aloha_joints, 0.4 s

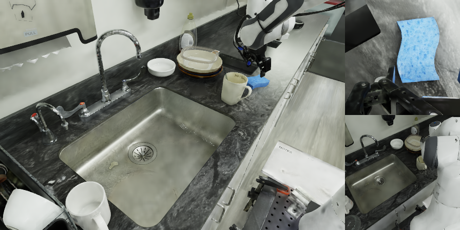R joints -36 23 -10 -111 -22 140 -91, 425 -495 78, -12 -31 -94, -88 47 -4, 87. Camera 205 449 542, 44 -63 -64, -80 -60 5
[-0.622, 0.405, -0.174, -1.942, -0.377, 2.444, -1.594, 0.99]

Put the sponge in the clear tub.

[-0.651, 0.465, -0.169, -1.872, -0.381, 2.416, -1.672, 1.00]
